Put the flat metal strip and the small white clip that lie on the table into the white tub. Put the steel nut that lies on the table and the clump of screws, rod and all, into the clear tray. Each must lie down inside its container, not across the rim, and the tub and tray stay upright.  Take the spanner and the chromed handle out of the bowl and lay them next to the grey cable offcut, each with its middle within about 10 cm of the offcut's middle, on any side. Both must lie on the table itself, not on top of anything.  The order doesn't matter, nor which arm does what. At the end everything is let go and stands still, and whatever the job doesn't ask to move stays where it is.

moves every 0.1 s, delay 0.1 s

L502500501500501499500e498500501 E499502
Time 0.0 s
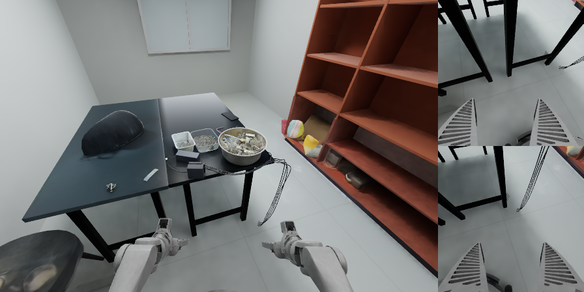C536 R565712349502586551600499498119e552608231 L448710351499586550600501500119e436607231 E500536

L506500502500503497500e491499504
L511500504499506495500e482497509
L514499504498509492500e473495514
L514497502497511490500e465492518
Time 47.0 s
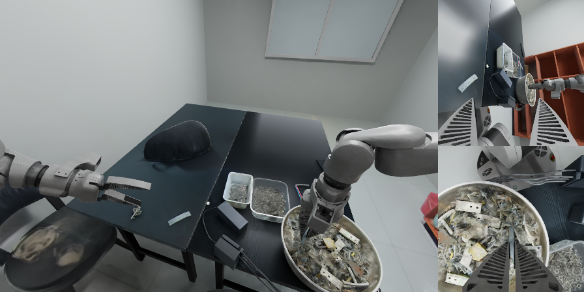C536 R571643324499600500418499557008e631532269 L443614337586550513551416484119e379538256 E500536

R501503497499501500495
R501503497499501500506
R501503497
R501503497
R501503497
R501497498
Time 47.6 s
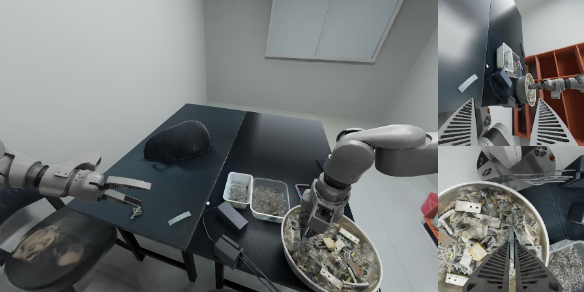C536 R571643324499600500418499557008e631532269 L443614337586550513551416484119e379538256 E500536

R502491498
R501486499
R500484501e500486501
R500487501e500482503
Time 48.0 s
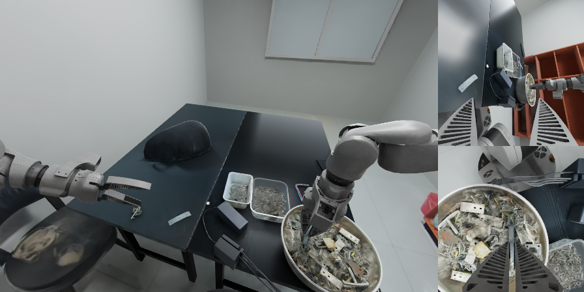C536 R571641322499600498418500558008e631531268 L443614337586550513551416484119e379538256 E500536

R500481510
R501482507501501499500
R501485501
R501485502e500484500
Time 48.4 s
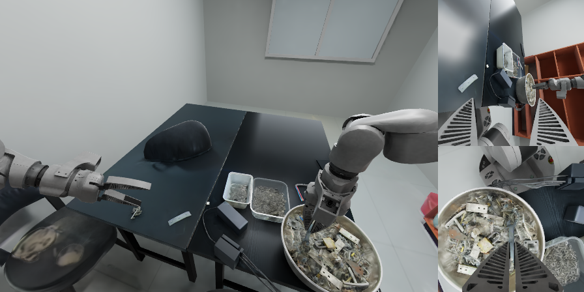C536 R571635323499600499418500558008e631526268 L443614337586550513551416484119e379538256 E500536

R501487501e500481501
R501488509
R500495505
hold
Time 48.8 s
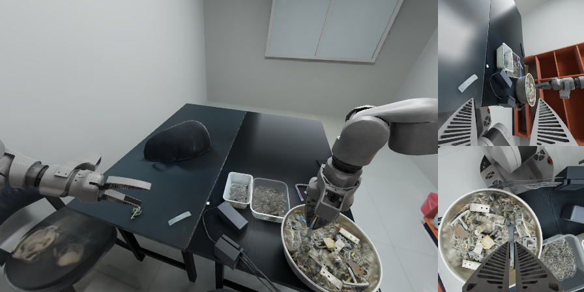C536 R572631323500600499418500558008e631522269 L443614337586550513551416484119e379538256 E500536

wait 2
R502500504500501500500e500501500
R508500516502501499500e499501505
R516502531504501497500e497501511
R523502546505501495500e495501518
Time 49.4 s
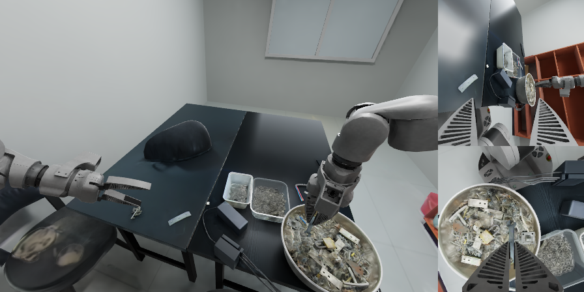C536 R574630329501600502419499559008e631522270 L443614337586550513551416484119e379538256 E500536

R527503555506500494500e492504524
R527504562507500494500e490507527
R524504567507500494500e487511530
R519505568507500495500e484516533
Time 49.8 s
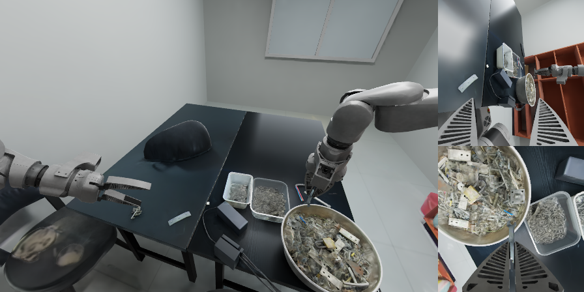C536 R583627356508599514419498559008e627523279 L443614337586550513551416484119e379538256 E500536

R513509565506501497500e482522532
R507512562505501499500e480527531
R503518554504502500500e478532528
R500524544502503502500e478535524
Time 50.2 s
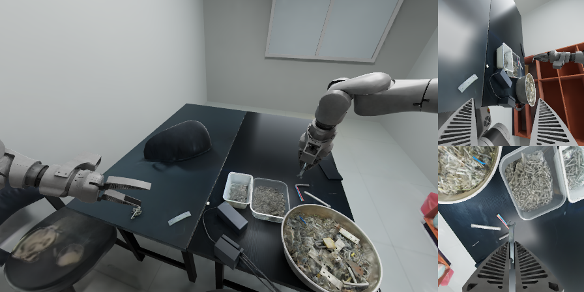C536 R587626386511596526420493560008e620531292 L443614337586550513551416484119e379538256 E500536

R499530534501504504500e477537520
R500535523499505504500e478537514
R500538513498505505500e479535511
R501539505497505505500e482532506
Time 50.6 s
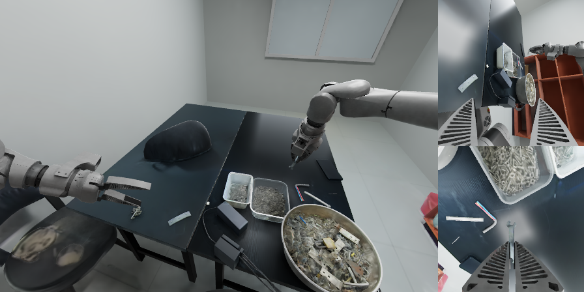C536 R586633402506595529425485564008e611544299 L443614337586550513551416484119e379538256 E500536

R502537499496505504500e485528504
R501530496497504503500e488521502
R501521495498502502500e494514500
R501511496e497507500
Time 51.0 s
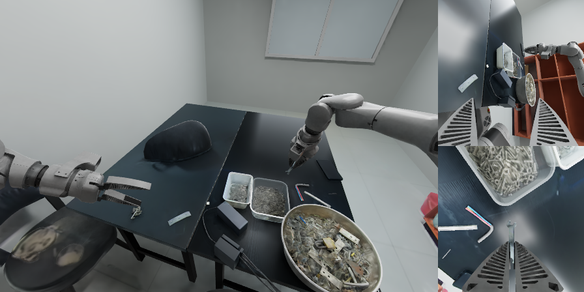C536 R586644404502596526430483569008e605553301 L443614337586550513551416484119e379538256 E500536

R501505498
R501503499
R502503499
R501502500
R501502500
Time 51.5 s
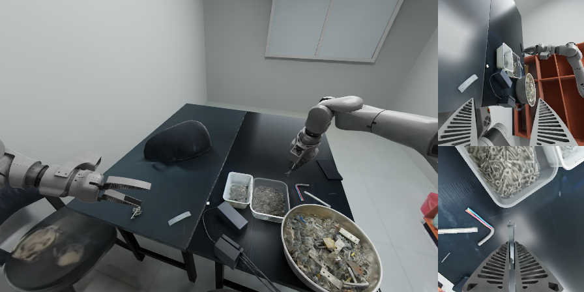C536 R586645403502597526430483569008e605554301 L443614337586550513551416484119e379538256 E500536

hold
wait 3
R501507500500500500490
R500513500
R499516499
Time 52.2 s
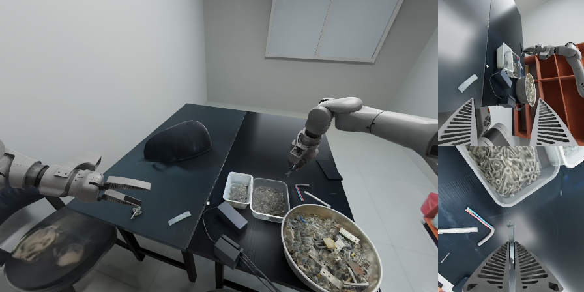C536 R587647403502597526430483570007e604555301 L443614337586550513551416484119e379538256 E500536

R500517498
R500517499
R500517499
R500511498
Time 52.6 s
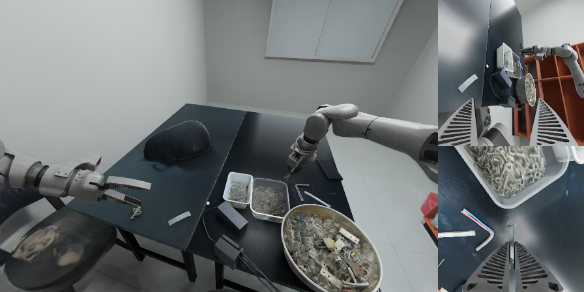C536 R587653403502597526430483570007e603557301 L443614337586550513551416484119e379538256 E500536

R500511498e498499502
R500514499e497499503
R499509504
R498508504
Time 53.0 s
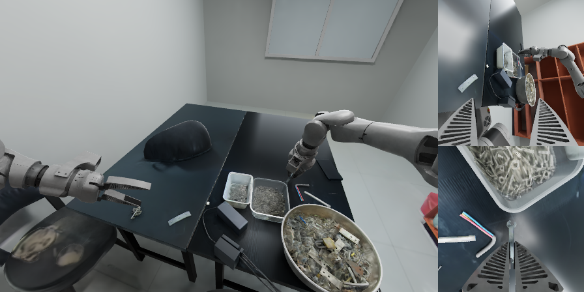C536 R587658402502597525430484569007e602558301 L443614337586550513551416484119e379538256 E500536

R499509501
R500511499
R500511499
R500510499
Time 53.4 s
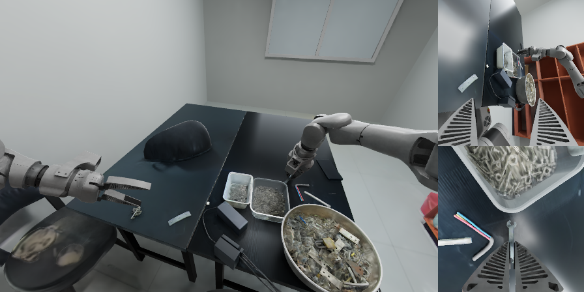C536 R587661403502597526430483570007e601559301 L443614337586550513551416484119e379538256 E500536

R500509499
R500507499
R500506499
R500504499499500499514
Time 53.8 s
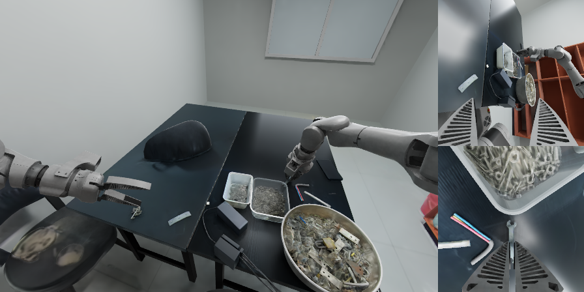C536 R587664403502597526430483570007e600560302 L443614337586550513551416484119e379538256 E500536

R500503499499500499514
R500502499500500500512
hold
hold
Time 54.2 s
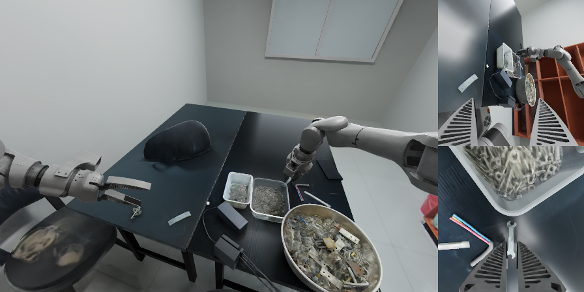C536 R587664403502597525430483570020e599561302 L443614337586550513551416484119e379538256 E500536

hold
hold
R500495500
R500488500
R501484501
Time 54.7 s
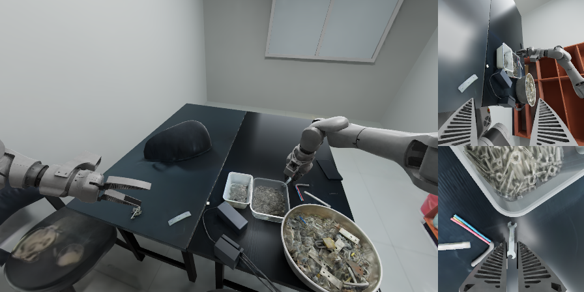C536 R587664402502597525430484569020e600560302 L443614337586550513551416484119e379538256 E500536

R499486502
R499492502
R499495502
R500496502
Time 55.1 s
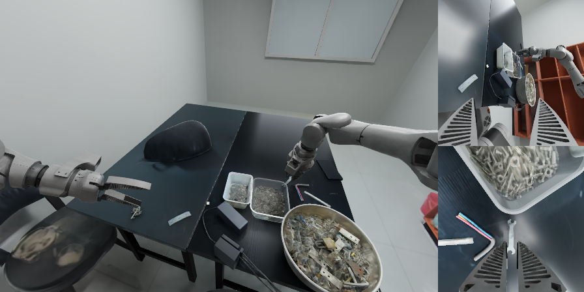C536 R587661402503597525430484569020e601559301 L443614337586550513551416484119e379538256 E500536

R499497502
R499497501
R499497501
R500498501
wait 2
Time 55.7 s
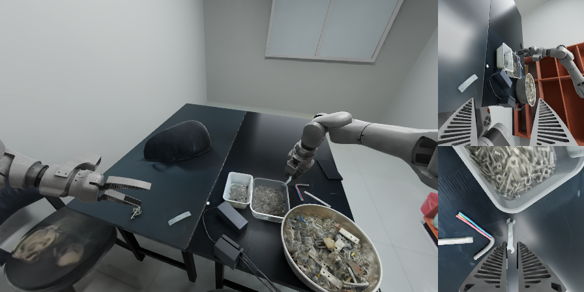C536 R587660403502597526430483570020e602558301 L443614337586550513551416484119e379538256 E500536

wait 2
R502497497499498499500e501497501
R508489489497494499500e508490499
R515480476494489498500e518480496
R523470464492485497500e525472492
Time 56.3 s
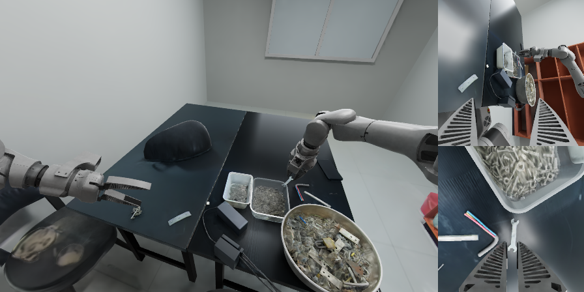C536 R589657399502597522426486566020e604555300 L443614337586550513551416484119e379538256 E500536

R527463454491482498500e530467486
R530462445490482499500e531467481
R528464442490483500500e528470478
R523469445491485501500e524475478
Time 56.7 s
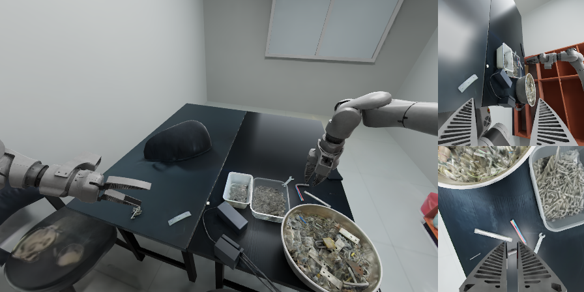C536 R600644378501600508412497547020e615544295 L443614337586550513551416484119e379538256 E500536

R517476454493488501500e518482480
R510484472496492501500e512489487
R503494488499497501500e505496494
R500499497
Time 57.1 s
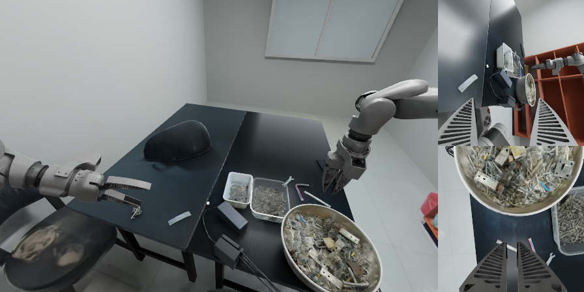C536 R606636362499600500406499534020e621537289 L443614337586550513551416484119e379538256 E500536

hold
hold
hold
L499501501501500500500e500500501
L497505504503501502500e500501502
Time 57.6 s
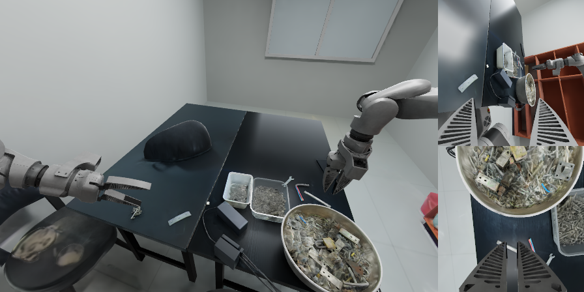C536 R606636362499600500406499534020e622537288 L443614337586550513551416484119e379538256 E500536

L494512509505502504500e501502504
L492517514508503506500e501503506
L489517522511504508500e501502506
L487520525513505510500e501503508
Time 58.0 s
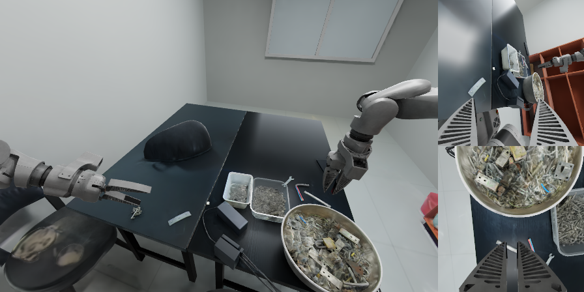C536 R606636362499600500406499534020e622537288 L440621341582555514557421475119e379539258 E500536

L486519530516506511500e502503508
L486521530517509513500e502503509
L486521532519511514500e503503512
L489515535520514514500e503502513
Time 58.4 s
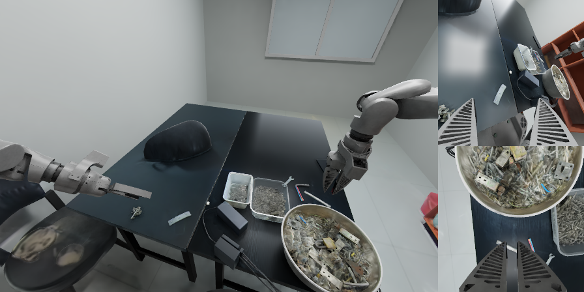C536 R606636362499600500406499534020e622537288 L433631351573566518565440454119e380540262 E500536

L489515534521516515500e504502514
L494509535522519515500e504501514
L496508531521522516500e504500515
L501504529521525516500e505499516
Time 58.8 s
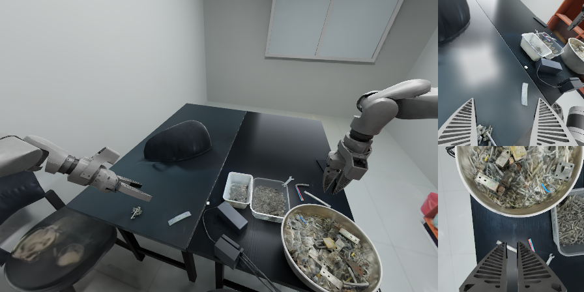C536 R606636362499600500406499534020e622537288 L428641362561577521560473425119e382541267 E500536

L505502526521527516500e505498516
L508502520519529515500e505497517
L510502515518531515500e506495518
L509501511516533516500e506494517
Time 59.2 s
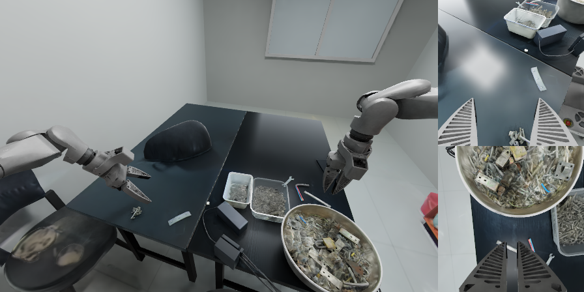C536 R606636362499600500406499534020e622537288 L428646369549585520527507404119e384541274 E500536

L508501507514533516500e507493517
L507503500511534515500e507492516
L502504495510534515500e506491515
L497505492508532515500e506490513
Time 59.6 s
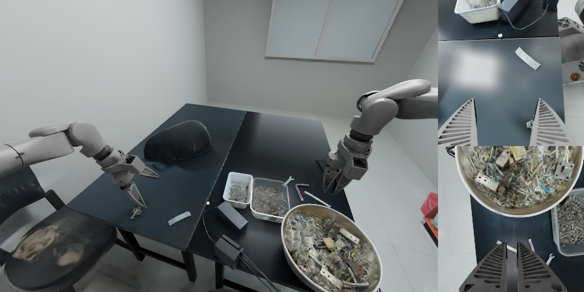C536 R606636362499600500406499534020e622537288 L429650368536592514475523406119e386538280 E500536

L493505490506531514500e506491513
L489503490504530514500e506491513
L484503489502527514500e506491512
L481502489501524513500e505491510
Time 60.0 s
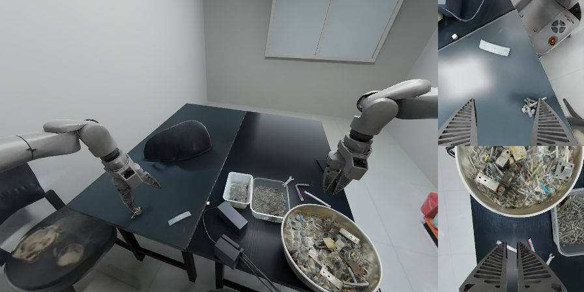C536 R606636362499600500406499534020e622537288 L424654363519598507433518428119e388535285 E500536

L480501490500521511500e505492509
L482500492499518509500e504493508
L483499494499514508500e504495506
L486499496499510506500e502496504
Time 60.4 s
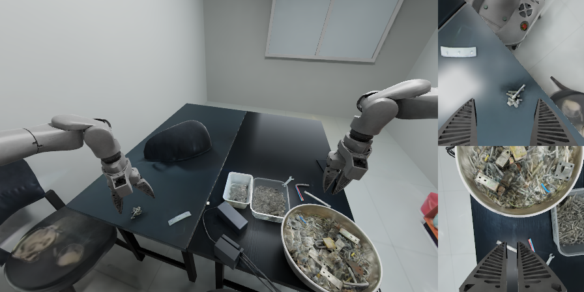C536 R606636362499600500406499534020e622537288 L416655358505600503414506449119e390532288 E500536

L492499497499506504500e501497502
L496499499500503502500e500498501
hold
hold
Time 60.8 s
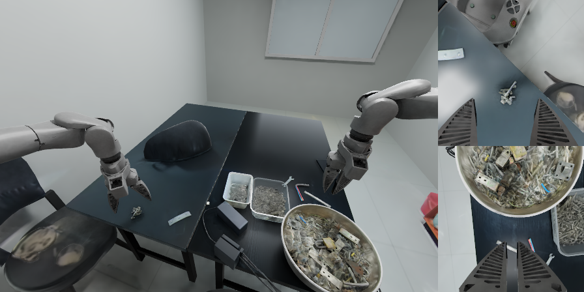C536 R606636362499600500406499534020e622537288 L413655357501600502410501456119e391531289 E500536

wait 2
L500507500500500500492
L499513500500500500492
L499516499499500500484
L499517499499500500484
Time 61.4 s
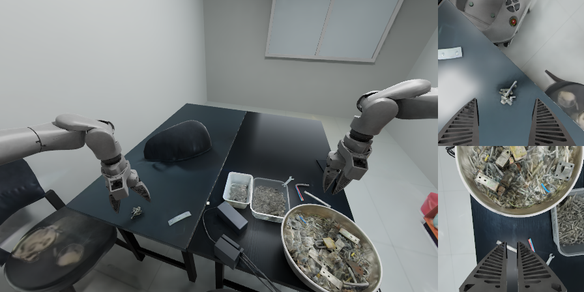C536 R606636362499600500406499534020e622537288 L413657358501600502410502456107e391532290 E500536

L499517499499500500484
L499518498499500500484
L500517498500500500484e505502507
L500513498499500500485e504499506
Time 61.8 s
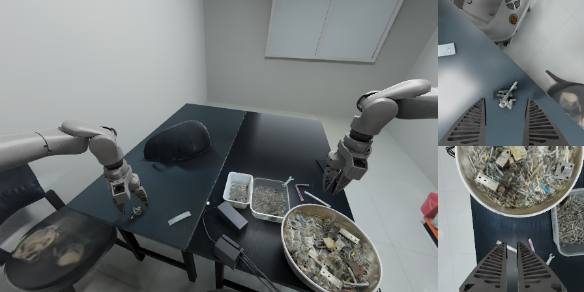C536 R606636362499600500406499534020e622537288 L412664357501600501410501456078e393534292 E500536

L500501507501500500491
L501502504
L500502501500500500484
L500501500500500500492
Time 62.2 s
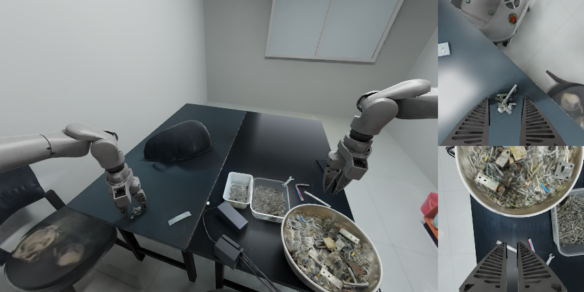C536 R606636362499600500406499534020e622537288 L412666358501600502410501457061e394534293 E500536

L500501500500500500484
L500501500500500500484
L500501499500500500484
L500501499500500500484
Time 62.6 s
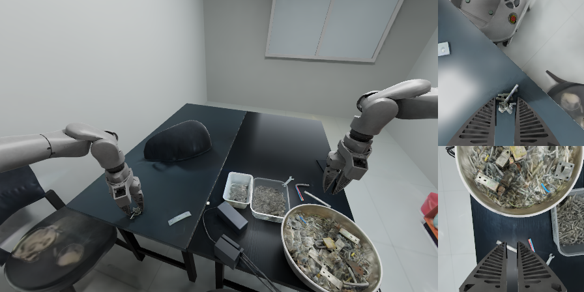C536 R606636362499600500406499534020e622537288 L412666358501600502410501457039e394534293 E500536

L500501500500500500492
L500501500500500500492
L500495500500499500492
L500489500
